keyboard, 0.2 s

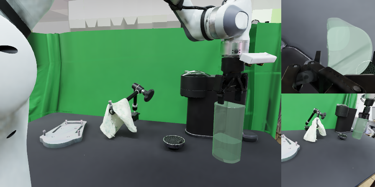R 323 169 658, 2 100 1, -88 2 -47, 83. Camera 388, 0 20 98, 100 0 0

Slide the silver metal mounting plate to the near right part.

> a28 r12 s8 e3
